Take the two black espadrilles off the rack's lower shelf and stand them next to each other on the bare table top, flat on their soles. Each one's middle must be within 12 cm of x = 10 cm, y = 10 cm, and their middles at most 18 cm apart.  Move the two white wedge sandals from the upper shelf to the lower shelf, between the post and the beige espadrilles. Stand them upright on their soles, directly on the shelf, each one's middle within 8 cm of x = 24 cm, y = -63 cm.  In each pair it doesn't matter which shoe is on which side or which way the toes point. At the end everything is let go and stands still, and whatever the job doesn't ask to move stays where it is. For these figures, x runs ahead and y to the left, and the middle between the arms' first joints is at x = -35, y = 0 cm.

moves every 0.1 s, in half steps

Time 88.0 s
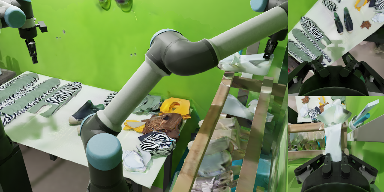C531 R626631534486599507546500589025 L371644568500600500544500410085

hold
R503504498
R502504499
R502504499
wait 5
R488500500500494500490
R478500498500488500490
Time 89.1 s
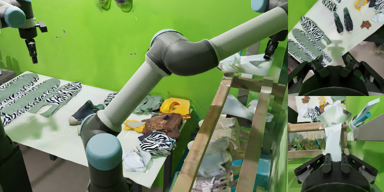C531 R627631534486599507546500589025 L371644568500600500544500410085

R450496496501470502490
R421490494501452502490
R383484492500430504490
R353480491500412504490
R331480497500398504490
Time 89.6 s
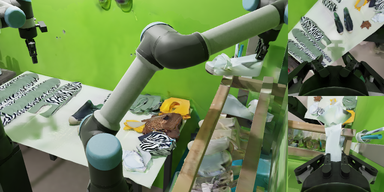C531 R614631533482598503521501598025 L371644568500600500544500410085

R317480502501388506490
R310484517500382504490
R307486528500378504490
R307488540499376503490
R309490548499374503490
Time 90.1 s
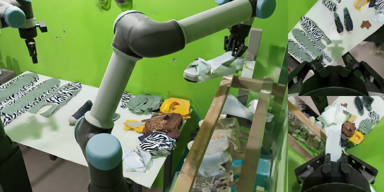C531 R587630536481598492461500592025 L371644568500600500544500410085

R312496553499374503490
R314500557498374501490
R323518556498374501490
R330534557498372501490
R343562556497372499490
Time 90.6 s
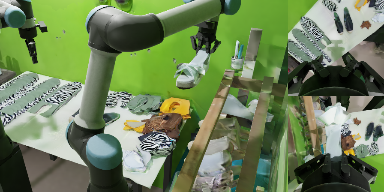C531 R560632545489598481413500549025 L371644568500600500544500410085

R353586557496372500490
R364608556496372497490
R371624556496374497490
R376634556496374497490
R378640557496374497490
